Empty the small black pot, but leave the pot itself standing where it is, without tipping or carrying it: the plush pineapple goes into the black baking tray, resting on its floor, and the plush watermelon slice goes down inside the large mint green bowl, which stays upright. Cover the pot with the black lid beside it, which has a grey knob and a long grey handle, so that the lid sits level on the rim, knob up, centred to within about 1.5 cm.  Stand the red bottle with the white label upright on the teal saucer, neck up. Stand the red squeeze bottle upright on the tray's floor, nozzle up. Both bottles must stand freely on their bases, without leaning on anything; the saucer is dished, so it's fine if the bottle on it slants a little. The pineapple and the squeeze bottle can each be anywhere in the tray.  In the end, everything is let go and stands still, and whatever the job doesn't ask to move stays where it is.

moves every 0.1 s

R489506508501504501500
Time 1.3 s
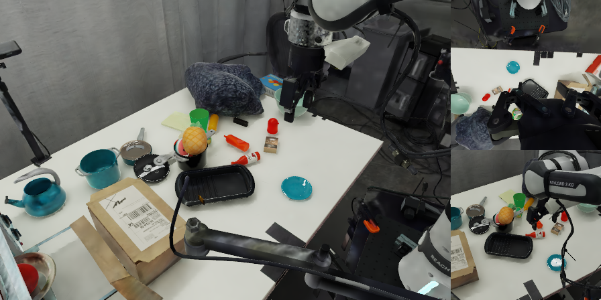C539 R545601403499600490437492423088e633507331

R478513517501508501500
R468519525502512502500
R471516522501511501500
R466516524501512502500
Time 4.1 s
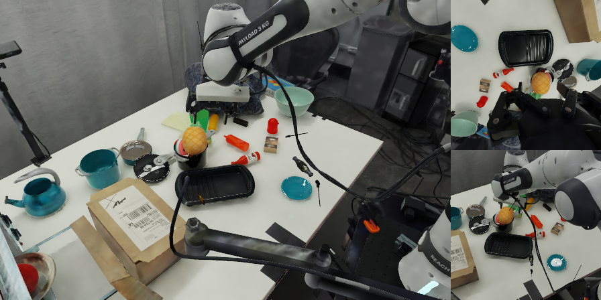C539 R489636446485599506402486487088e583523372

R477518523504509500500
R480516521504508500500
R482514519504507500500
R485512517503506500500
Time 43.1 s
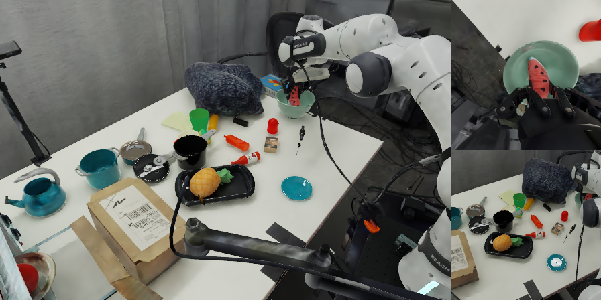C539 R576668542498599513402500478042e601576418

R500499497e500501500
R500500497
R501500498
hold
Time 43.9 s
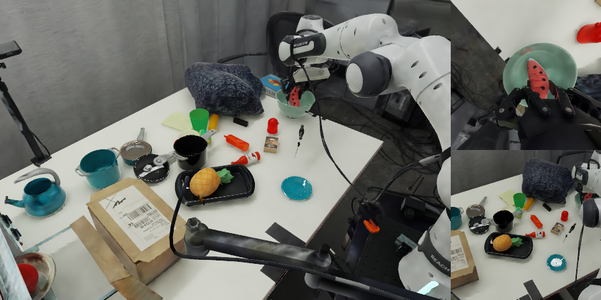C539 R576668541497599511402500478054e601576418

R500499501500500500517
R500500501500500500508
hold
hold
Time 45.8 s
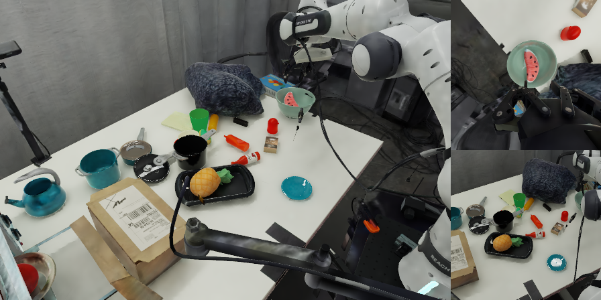C539 R572646541495599515402498478059e600563415

R471479448497507500482
R469493449497509500492
R469499452498510501500
R468501455499510501500
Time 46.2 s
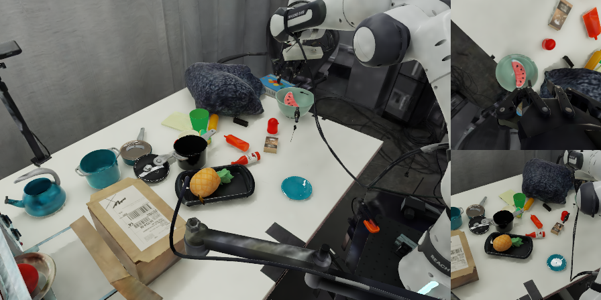C539 R560643530495599511401497484045e595553409

R477500463500508501500
R476499463501509501500
R474497463501509502500
R470497460500510502500
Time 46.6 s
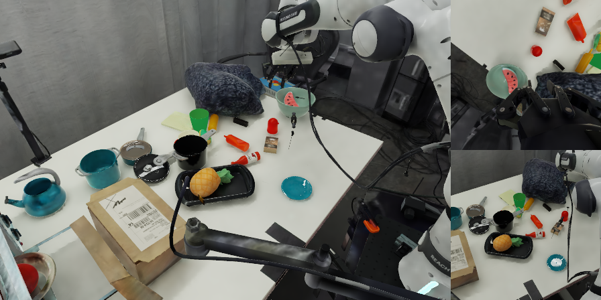C539 R551644522494599511401495491045e592548405

R475497464500508502500
R474497464501509502500
R473497463501509502500
R470498460501510502500
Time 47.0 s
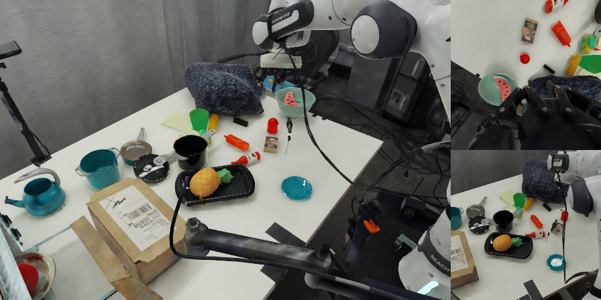C539 R541644515493599510400493498045e589545401

R476497465501508501500
R475497464501508501500
R474497463501509502500
R470498461500510502500
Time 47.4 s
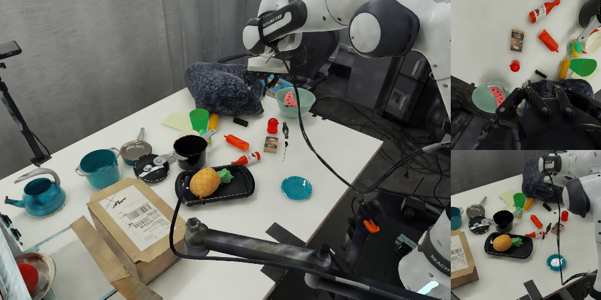C539 R532644507492599510400491504045e585542397

R476498465501508502500
R475497465501508502500
R474497464501509502500
R471497461500510503500
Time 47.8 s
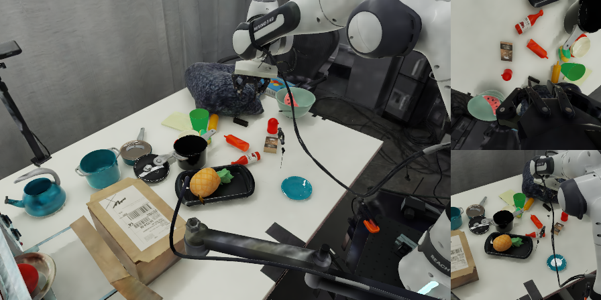C539 R522644500490599509401489511045e582540394

R477497466501508502500
R476498465501508502500
R475498464501509502500
R471498462500510503500
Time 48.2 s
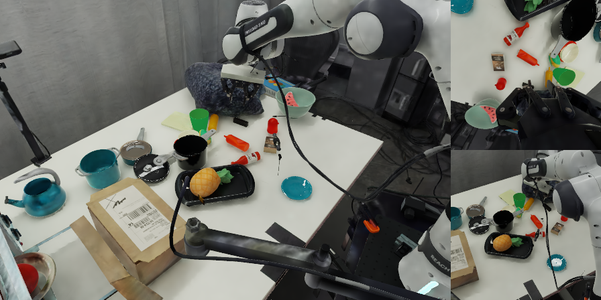C539 R512645492489599509402488517045e579539391

R477498467501508502500
R476497466501508502500
R475498465501509502500
R471498462501510503500
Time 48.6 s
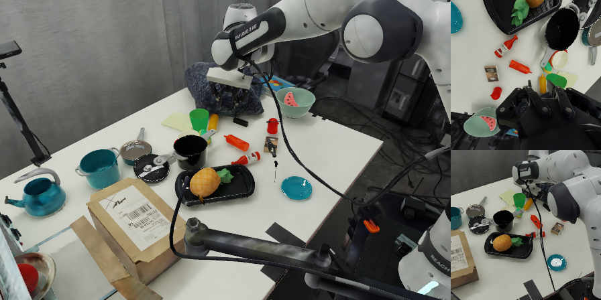C539 R502645485488599509404486524045e576539388

R477498467501508503500
R477498466501508503500
R476497466500509502500
R473497464500510503500
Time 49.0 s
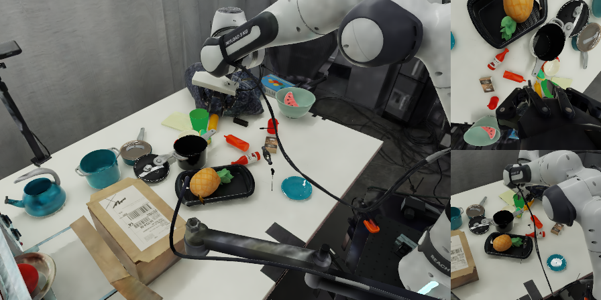C539 R494645478486599510406484530045e573539385

R478497468500508502500
R476498468501508502500
R474498468501509503500
R470499466501510503500
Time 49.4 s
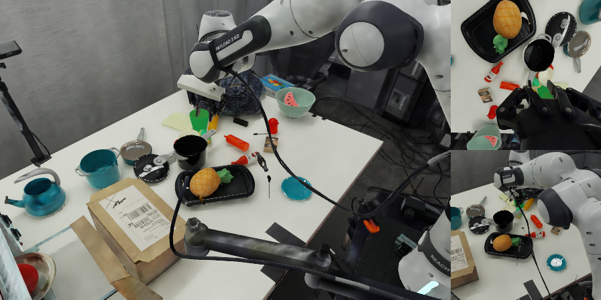C539 R483645469485598509409483537045e570539381

R475499471501508503500
R474500471501508502500
R472501472501509503500
R467502471501510503500
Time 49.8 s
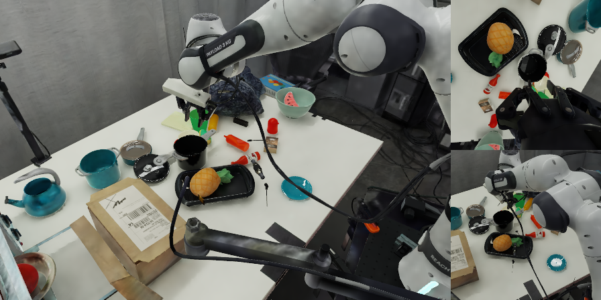C539 R475644461484598509412481543045e567539378

R471502476501508503500
R469503476501508503500
R466504476501509503500
R462504474501510503500
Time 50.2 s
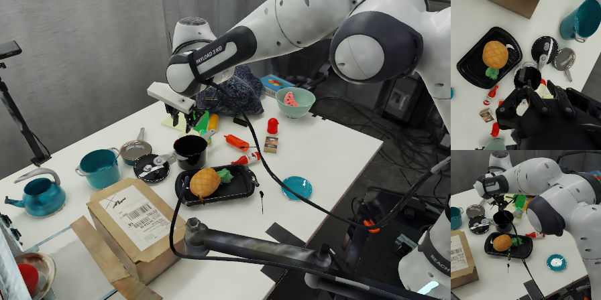C539 R466644453482598510415480549045e564541375

R468504479501508503500
R467509479501508503500
R467514480501509503500
R465518480501510503500
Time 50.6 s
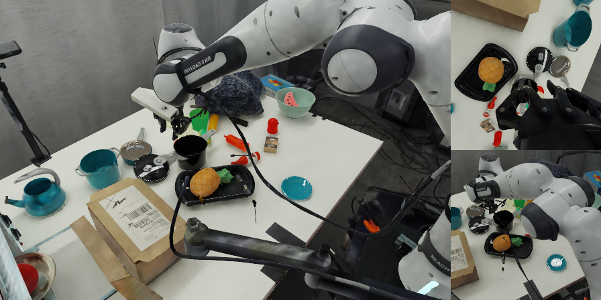C539 R457646446481598510419479555045e560544373

R471516485501508503500
R473517488501507503500
R477517492502506503500
R479517495502506503500
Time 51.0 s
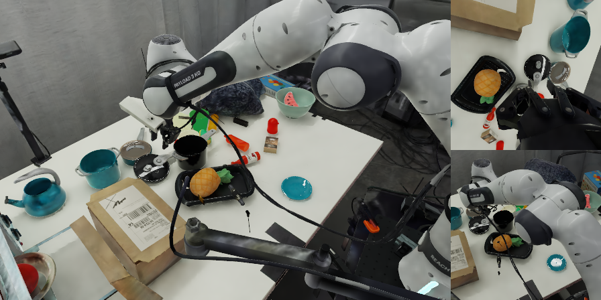C539 R450651442480598510422478559045e556549371

R481516495502506502500
R483513495501505502500
R485511496501505502500
R487509496501504502500
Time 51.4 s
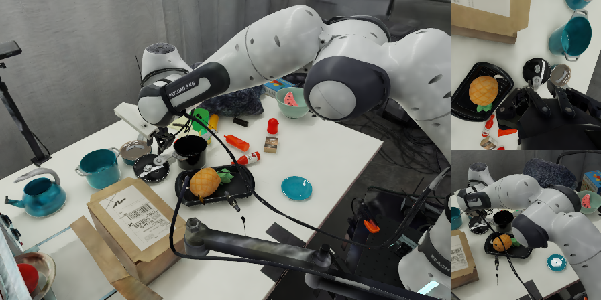C539 R446655441480597511424478561045e554554371

R489508496502504502500
R489507496502504502500
R489507495502504502500
R491506496501504502500
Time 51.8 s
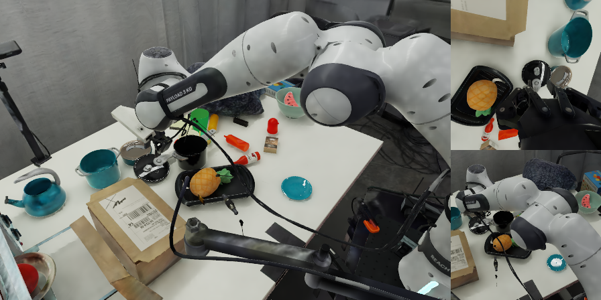C539 R444657439480597511425477563045e553556371

R493504498501503502500
R495502499502503502500
R496501499502503502500
R496500499502502502500
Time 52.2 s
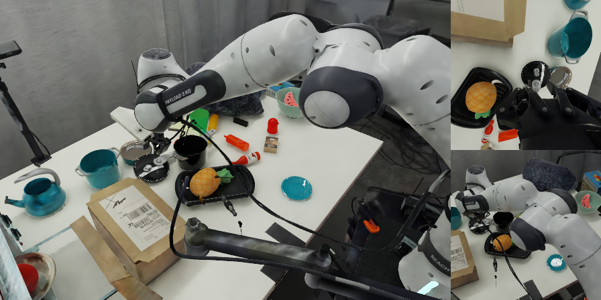C539 R443657440479597511426477563045e552557371

R496501499502502501500
R498501498
R499501498
hold
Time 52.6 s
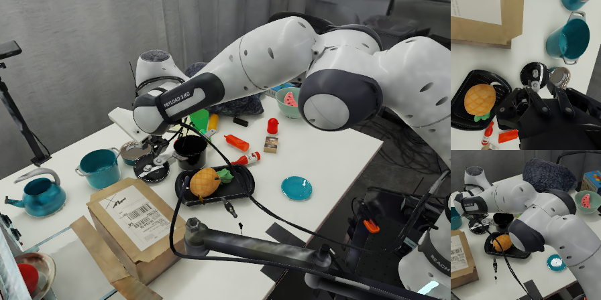C539 R442657439479597513427475564045e552557370

hold
R503500501
R503500501
R503500500
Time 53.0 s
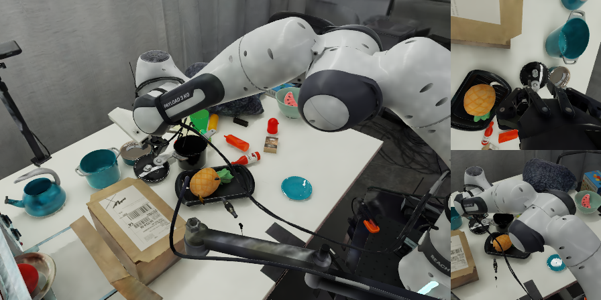C539 R442657439479597513427475564045e552557370

R502501499
R502500499
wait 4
R497513501499498500500
R493526502499497501500
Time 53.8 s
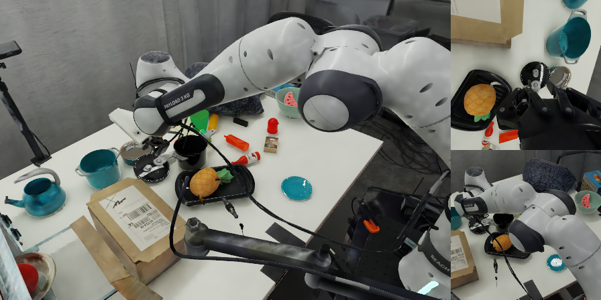C539 R442659439479597513427476564045e551558370

R491531503499496501500
R488536505499496501500
R485533508499496501500
R483528509500496502500
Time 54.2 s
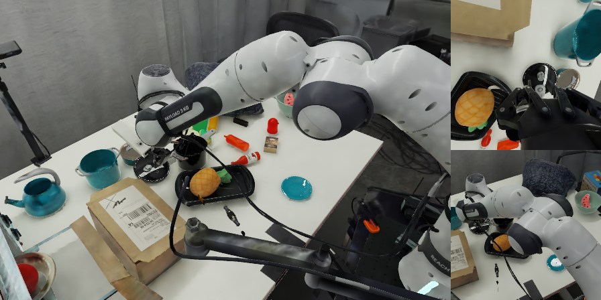C539 R442668439480597512426477563045e550563371

R482523509500496502500
R484518508500496502500
R485515507499497502500
R487513506499497502500
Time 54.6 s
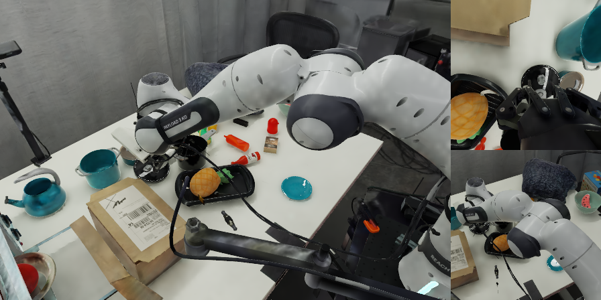C539 R440673440479597513425476562045e549569373

R488512506499497502500
R489512505499498502500
R489512505499498502500
R490511505
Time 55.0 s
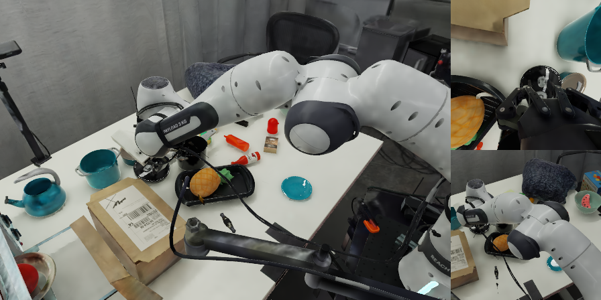C539 R439676440479597513425476561045e548572373

R490508504
R491505504
R492503504
R492502503
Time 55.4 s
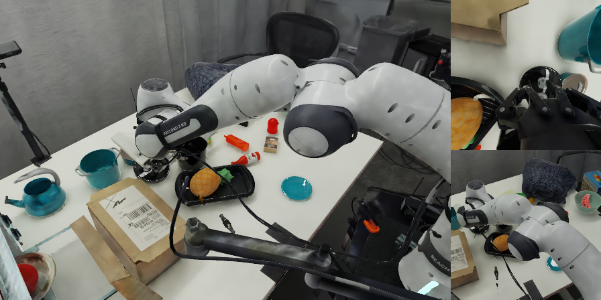C539 R439677441479597513425475561045e548574374

R493502503
R493502503
R494500502
R496499501
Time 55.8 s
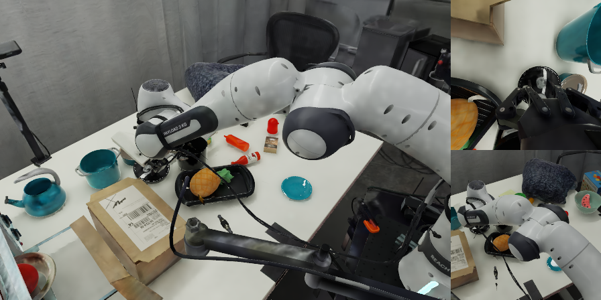C539 R437678442477597512425474560045e548577375

R498498499
R500499497
R501499497
R501499498
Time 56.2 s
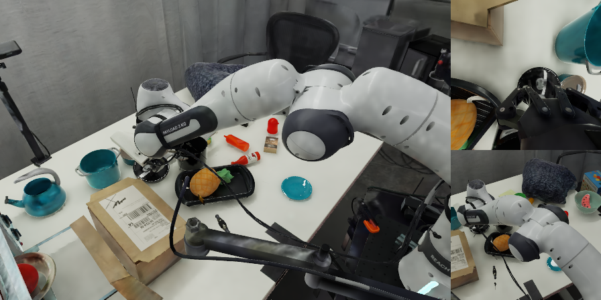C539 R437678442477597512424475560045e548578375

R501499499
hold
R501499499500500499460
R501499500500500499460
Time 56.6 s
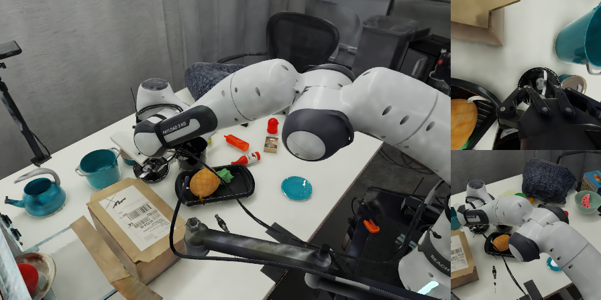C539 R437678441477597511424475560038e548578375

R501499500500500500460
R501500500500500500467
R502502500500500500477
R502502500500500499480
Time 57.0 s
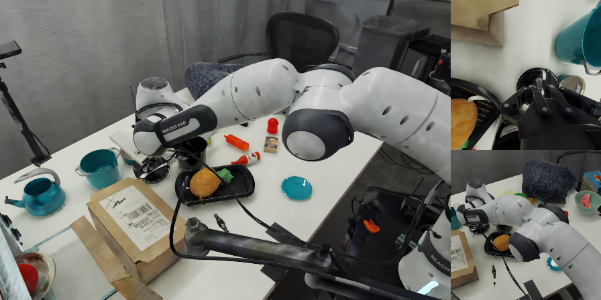C539 R436677441477597511424475560021e548578375

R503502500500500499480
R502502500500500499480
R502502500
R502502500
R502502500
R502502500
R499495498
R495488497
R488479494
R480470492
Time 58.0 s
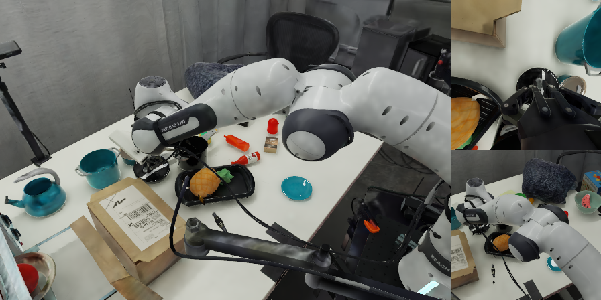C539 R436676440479597509423478560021e548577375

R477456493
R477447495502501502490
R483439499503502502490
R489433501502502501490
